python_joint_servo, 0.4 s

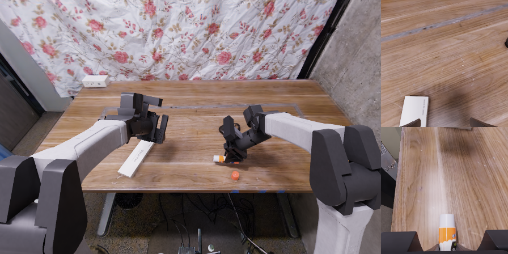R joints 9 121 88 -45 -43 -69, 407 -102 41, 5 69 -72, 99 -12 -5, 24. L joints -6 104 76 -17 10 9, 461 180 117, 67 -24 -70, -34 -94 1, 74. Camera 14 40 643, 69 0 -73, -1 -100 -1
right.servo_j([0.155, 2.106, 1.530, -0.787, -0.743, -1.206])
right.gripper.move(0.024)
left.servo_j([-0.100, 1.807, 1.322, -0.305, 0.175, 0.165])
left.gripper.move(0.074)

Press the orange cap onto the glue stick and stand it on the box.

right.servo_j([-0.073, 1.990, 1.492, -0.774, -0.932, -0.939])
right.gripper.move(0.000)
left.servo_j([-0.369, 1.950, 1.534, -0.550, 0.082, 0.080])
